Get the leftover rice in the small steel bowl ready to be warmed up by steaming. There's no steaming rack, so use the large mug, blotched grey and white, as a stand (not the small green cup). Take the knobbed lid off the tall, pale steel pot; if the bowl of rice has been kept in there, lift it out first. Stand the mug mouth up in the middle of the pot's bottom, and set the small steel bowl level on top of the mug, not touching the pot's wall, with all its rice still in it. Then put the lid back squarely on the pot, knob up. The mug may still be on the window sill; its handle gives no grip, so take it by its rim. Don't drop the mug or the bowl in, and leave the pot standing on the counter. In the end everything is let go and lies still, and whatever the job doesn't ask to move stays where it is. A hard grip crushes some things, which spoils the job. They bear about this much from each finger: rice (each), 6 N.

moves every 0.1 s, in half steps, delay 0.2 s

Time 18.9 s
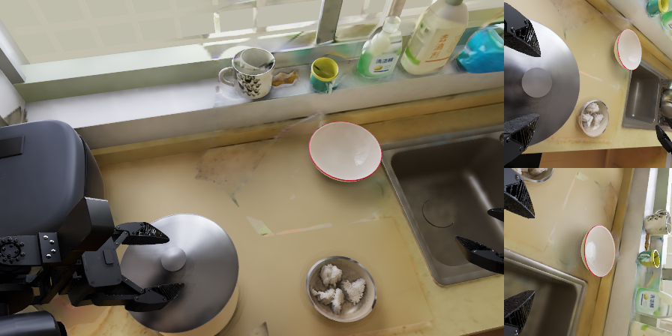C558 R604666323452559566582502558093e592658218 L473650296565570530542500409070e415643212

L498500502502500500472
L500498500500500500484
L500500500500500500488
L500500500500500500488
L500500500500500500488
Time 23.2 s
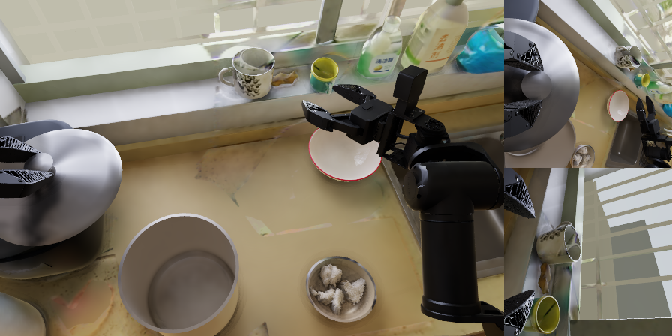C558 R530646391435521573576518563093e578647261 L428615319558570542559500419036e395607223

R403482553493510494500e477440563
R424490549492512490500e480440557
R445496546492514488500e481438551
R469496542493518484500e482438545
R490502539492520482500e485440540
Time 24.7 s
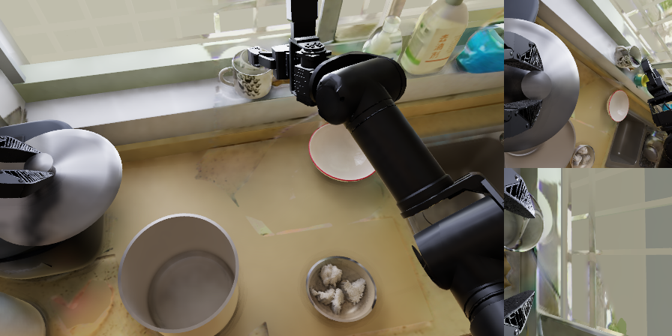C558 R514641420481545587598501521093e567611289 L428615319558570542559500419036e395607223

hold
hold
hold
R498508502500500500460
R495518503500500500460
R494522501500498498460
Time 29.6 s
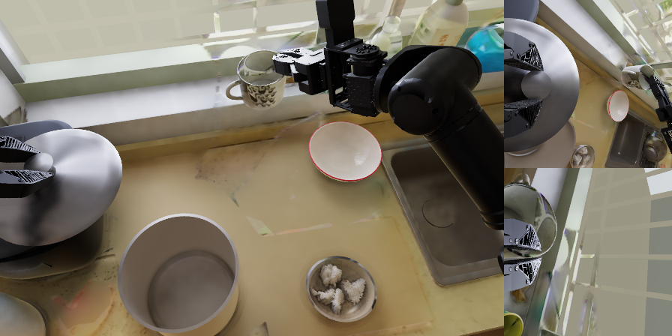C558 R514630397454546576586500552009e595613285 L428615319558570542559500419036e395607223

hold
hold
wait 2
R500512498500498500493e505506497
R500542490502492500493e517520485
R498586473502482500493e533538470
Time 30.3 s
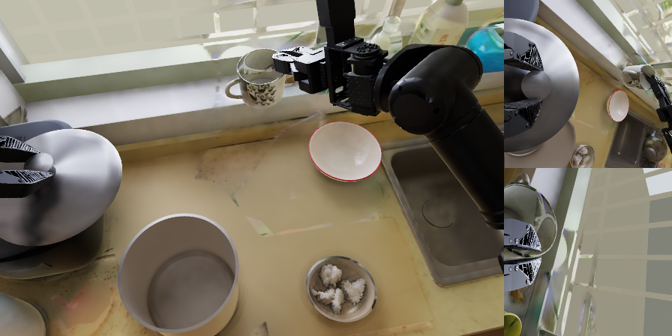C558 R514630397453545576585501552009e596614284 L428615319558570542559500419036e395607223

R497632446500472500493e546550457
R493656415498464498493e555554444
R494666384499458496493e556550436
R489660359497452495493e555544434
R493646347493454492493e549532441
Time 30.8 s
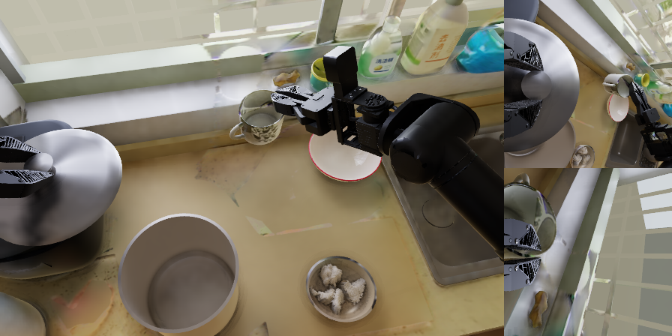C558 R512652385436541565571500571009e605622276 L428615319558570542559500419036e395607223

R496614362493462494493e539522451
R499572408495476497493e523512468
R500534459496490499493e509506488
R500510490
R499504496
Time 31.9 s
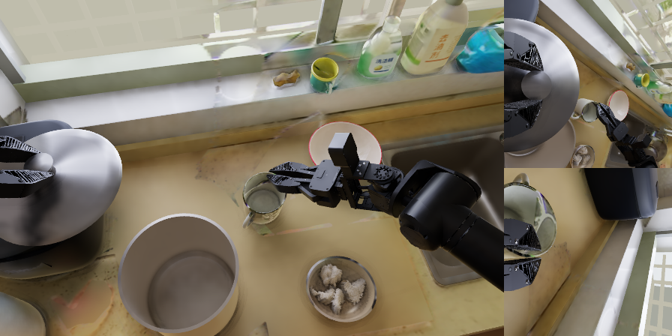C558 R511679355420545540545500589009e615629264 L428615319558570542559500419036e395607223

hold
R500508500
R500514500
R500518498
R500516498
R500514500
R500510500
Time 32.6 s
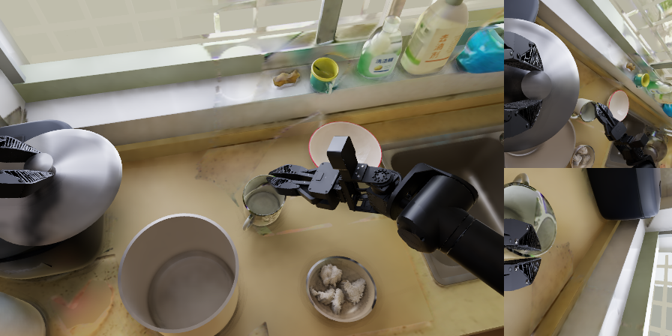C558 R511682355420545540545500589009e614630264 L428615319558570542559500419036e395607223

R500510498
R500510498
R498510500
R498508500
R498508500
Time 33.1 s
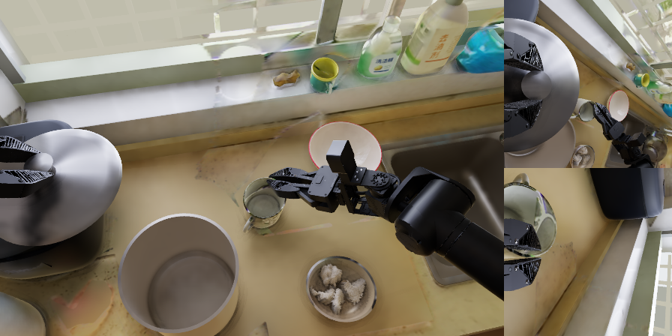C558 R511684355420546540545500589009e614630263 L428615319558570542559500419036e395607223

R500510500
R500512498
R503514496
R503518496
R503520496
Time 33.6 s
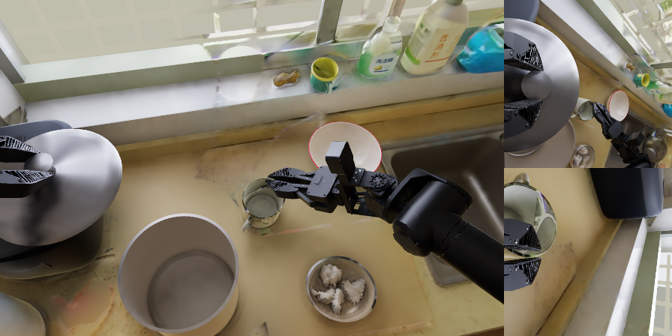C558 R510685356420544540545500589009e613631263 L428615319558570542559500419036e395607223

R501522494
R502518492
R504518493
R504518493
R504518493
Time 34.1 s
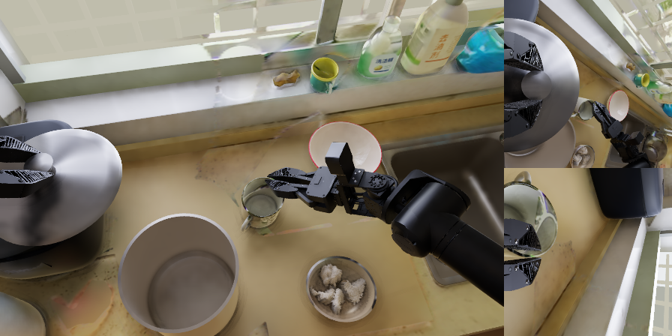C558 R510686356420544540545500589009e612632263 L428615319558570542559500419036e395607223

R504518493
R504516493
R504516493
R504516493
R503510496498500498525
R500504500498500498525
R500498502498500498521
R499492504500500500509
R498462502504488491500
R498438500504476480500
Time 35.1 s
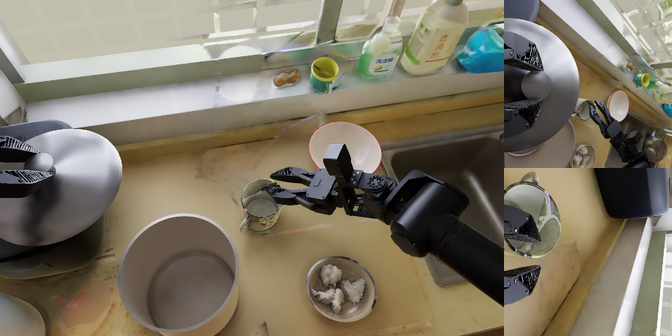C558 R511688356421546539545500589031e612631264 L428615319558570542559500419036e395607223

R500436502509472477500
R503464496509472477500
R505488487505472477500
R504490489507472477500
R504490489507472477500
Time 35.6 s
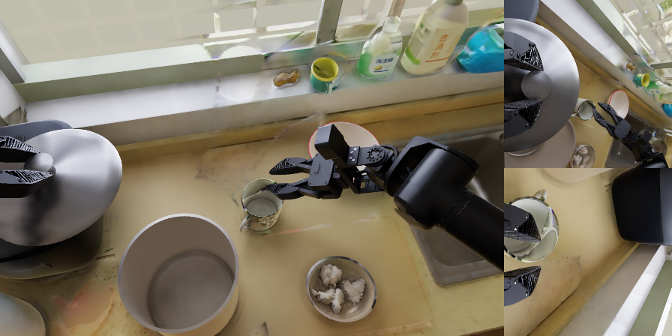C558 R511681352423560523523492597033e612623271 L428615319558570542559500419036e395607223

R503492486505472477500
R502490488505474477500
R504490489507474477500
R503490486507472477500
R503492486505472477500
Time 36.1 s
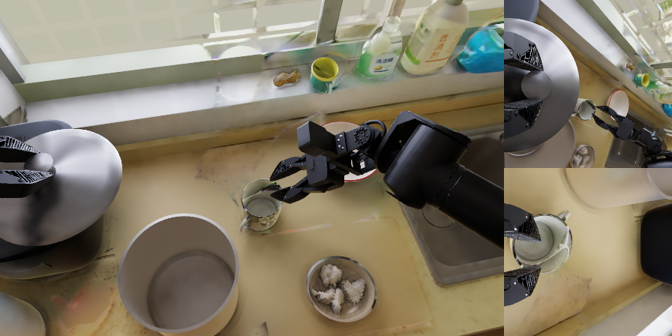C558 R513681347435575507495486599033e609616277 L428615319558570542559500419036e395607223

R499490496503484486500
R500492498504486489500
R506496491505480485500
R500492492503482486500
R499492494503484486500
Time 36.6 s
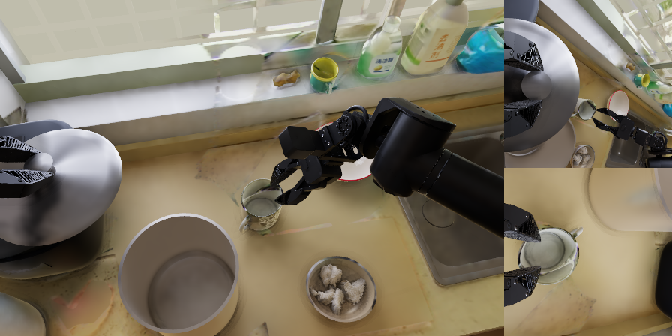C558 R514681344448585498473486595033e605611282 L428615319558570542559500419036e395607223

R501492494505484487500
R501492494504484489500
R501492496502488490500
R499494496502490490500
R499494496504488491500
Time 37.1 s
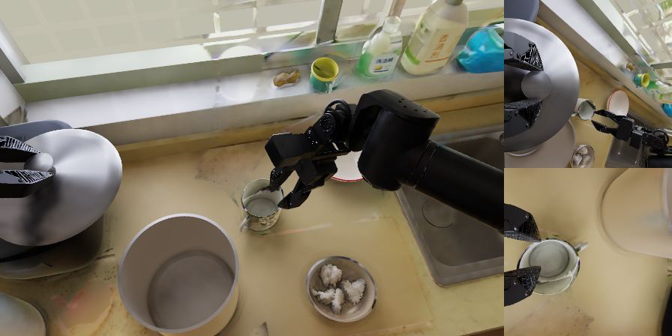C558 R515680341459591493458488590033e601608285 L428615319558570542559500419036e395607223

R501494496504486491500
R501494496502488490500
R500494498502492492500
R499492496502488492500
R501494496502486488500
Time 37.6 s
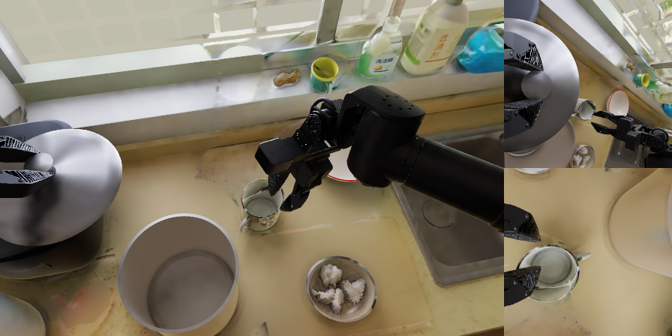C558 R515680339469595491448491585033e597606287 L428615319558570542559500419036e395607223

R501494496504486489500
R501492496504486491500
R500490498503480484500
R498488502505474478500
R497490505505484487500
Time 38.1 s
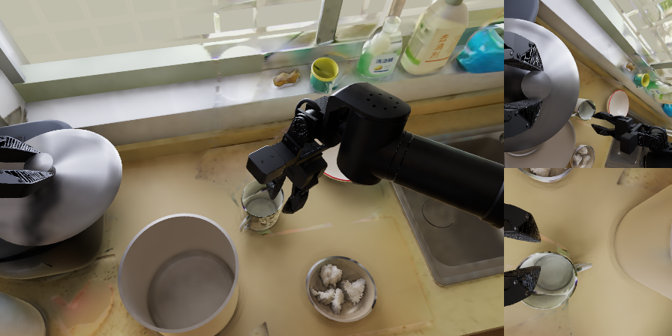C558 R516680337481598489436496577033e594604289 L428615319558570542559500419036e395607223

R499492506
R501496504
R499496504
R499494504
R499494504
R499496504
hold
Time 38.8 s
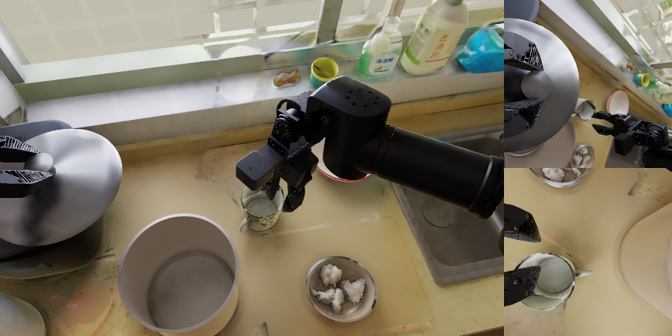C558 R516679337490599490429500571033e589602290 L428615319558570542559500419036e395607223

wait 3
R498508500
R498516498
R499520496
R499522494
R499520496
R501520496
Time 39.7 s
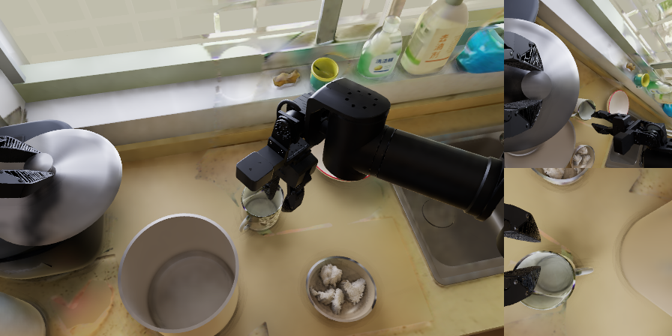C558 R516681337489599490429499571033e589602290 L428615319558570542559500419036e395607223

R501518496
R501516494
R499514496
R499514496
R501514496
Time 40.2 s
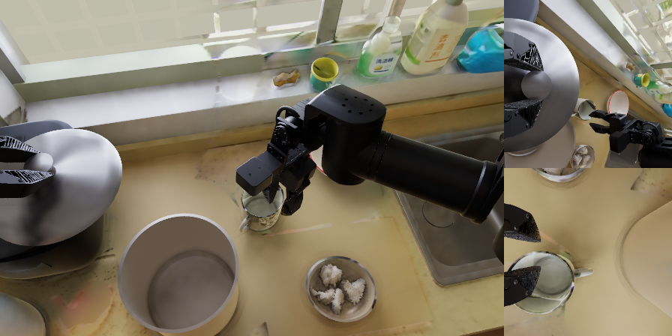C558 R516684337489599490429499571033e588604290 L428615319558570542559500419036e395607223

R501516496
R501516496
R499514494
R501514496
R501514496
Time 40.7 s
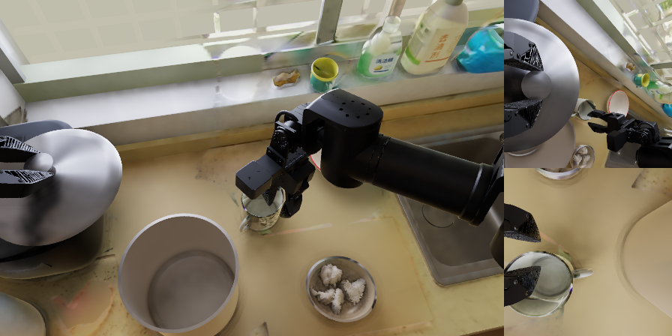C558 R515686337489599490429499571033e588604290 L428615319558570542559500419036e395607223

R501514496
R499514496
R499512496
R501508496
R501506496
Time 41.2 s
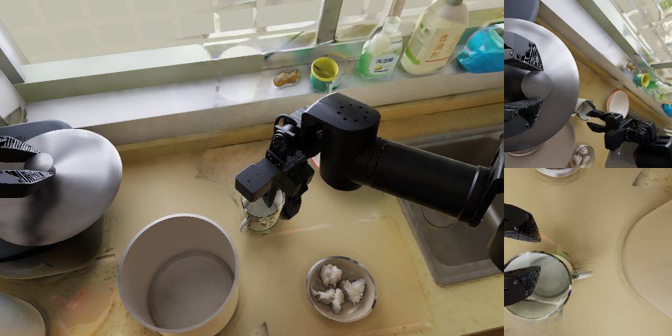C558 R515688337489599490429499571033e587605290 L428615319558570542559500419036e395607223

R501506496
R500506498
R500504498
R500504498
hold
hold
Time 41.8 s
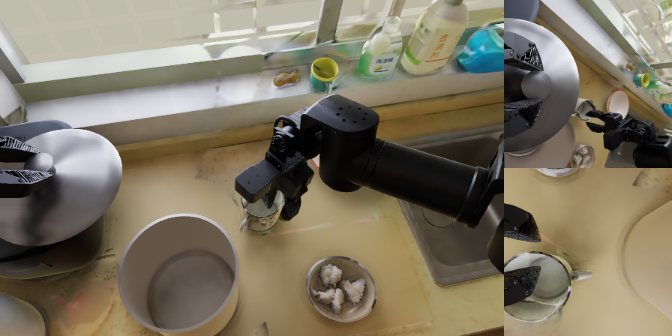C558 R515689336489599490429500571033e587606290 L428615319558570542559500419036e395607223

hold
hold
R500500500500500500468
R500500500500500500468
R500500500500500500476
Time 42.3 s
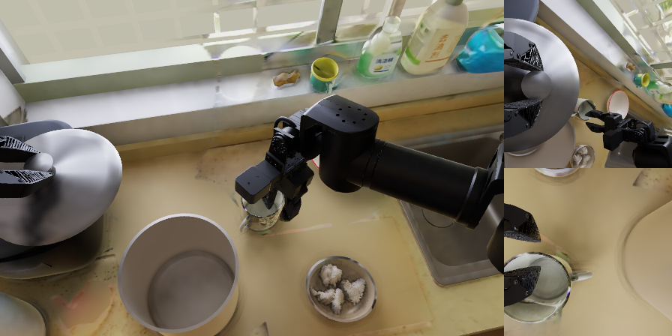C558 R515689336489599490429500571029e587606290 L428615319558570542559500419036e395607223

R500500500500500500494
hold
hold
hold
R500454498498496500496
R499410496498492500496
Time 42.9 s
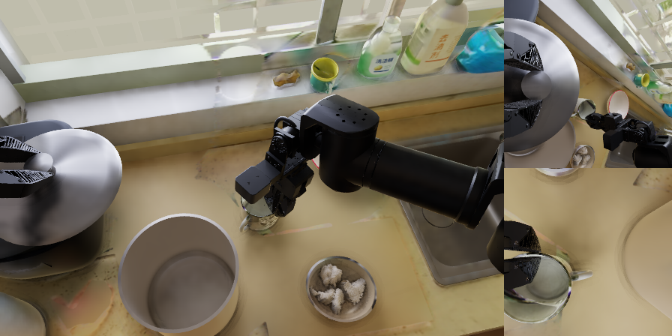C558 R515689336489599490429499571005e587605290 L428615319558570542559500419036e395607223

R489382502504480503497
R485376503505470503497
R486378499504466503497
R487378501504466503497
R485378501504468503497
